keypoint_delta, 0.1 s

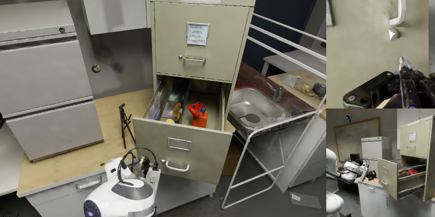R -62 699 513, 35 50 80, -22 87 -45, 0. Camera 929, 0 63 78, 100 1 0

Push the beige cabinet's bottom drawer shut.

R505499528499498500500498500
